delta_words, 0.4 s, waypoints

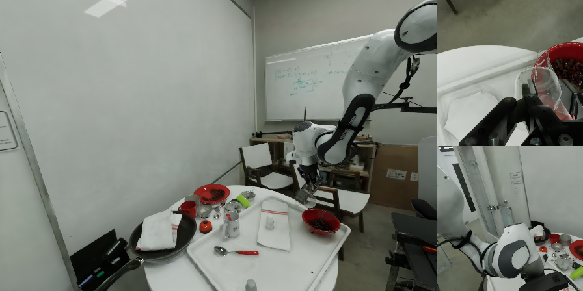R 430 435 791, 28 93 24, 37 13 -92, 28. Camera 647, -2 25 97, 100 6 0

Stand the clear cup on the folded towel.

R left 38 down 24 away 25 tipnear 9 cw 9 tipleft 27 close 28
